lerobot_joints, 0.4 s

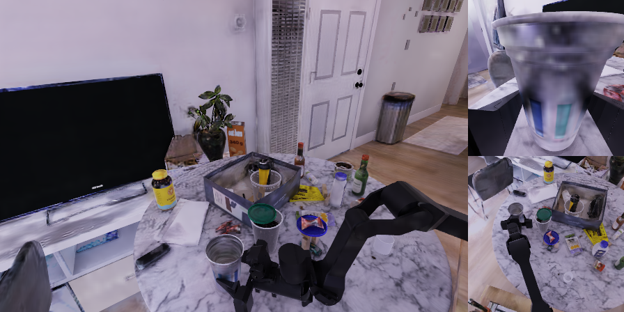R joints 40 156 79 70 17 2, 495 355 62, 91 39 -11, 39 -92 0, 74. Camera 171 609 582, 66 -62 -43, -70 -71 -5
{"j1.pos": 40.4, "j2.pos": 155.9, "j3.pos": 79.2, "j4.pos": 70.4, "j5.pos": 17.1, "j6.pos": 1.7, "grip.pos": 87}

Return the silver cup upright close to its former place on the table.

{"j1.pos": 40.4, "j2.pos": 156.7, "j3.pos": 79.6, "j4.pos": 70.9, "j5.pos": 17.0, "j6.pos": 1.9, "grip.pos": 84}
